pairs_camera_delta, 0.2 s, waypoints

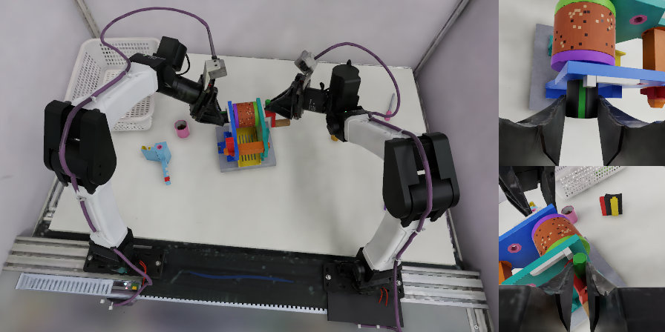R 60 -167 819, -93 -25 28, 37 -66 65, 13. L -78 -134 831, 84 26 48, 18 70 -69, 32. Camera 829, 1 -46 -89

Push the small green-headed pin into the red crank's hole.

R: position x=+0 y=+0 z=+0 rotation rx=+0.8 ry=-0.4 rz=+0.1 grip=-13 | L: position x=+3 y=+0 z=-3 rotation rx=+0.7 ry=+1.4 rz=-0.2 grip=-32
